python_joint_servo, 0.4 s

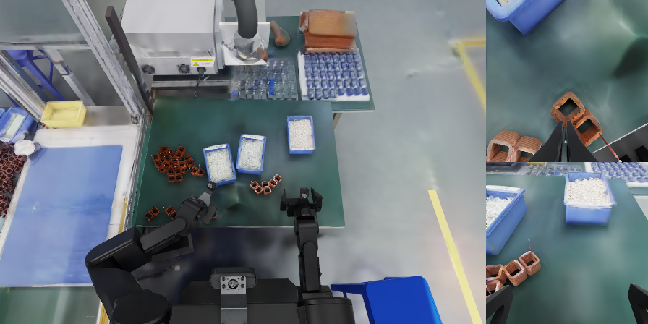R joints 3 6 -1 -112 -5 0 43, 439 -227 91, 92 1 -39, 2 -100 3, 99. L joints 35 -34 -62 112 42 33 -77, 392 112 50, 33 -19 -93, -50 -86 0, 3. Camera 29 -21 1175, 44 0 -90, -1 -100 0
right.servo_j([0.045, 0.108, -0.011, -1.960, -0.086, -0.003, 0.745])
right.gripper.move(0.099)
left.servo_j([0.617, -0.596, -1.087, 1.957, 0.732, 0.576, -1.339])
left.gripper.move(0.003)

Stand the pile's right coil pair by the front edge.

right.servo_j([0.045, 0.101, -0.005, -1.958, -0.078, -0.006, 0.743])
left.servo_j([0.631, -0.587, -1.085, 1.951, 0.736, 0.576, -1.350])
left.gripper.move(0.014)
